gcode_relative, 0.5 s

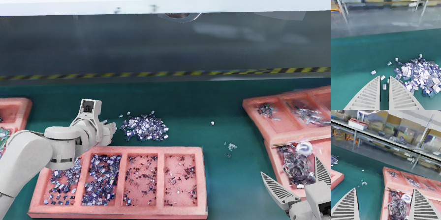R 360 -258 164, 93 0 -37, 12 -94 31, 119. L 608 226 44, 71 -13 -69, -18 -98 -1, 18. Camera 10 46 796, 66 -1 -75, -3 -100 -1

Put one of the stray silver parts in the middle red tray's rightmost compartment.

T2 G91 G1 X1.7 Y-0.4 Z-9.9 A0.0 B0.0 C0.0 S18.2
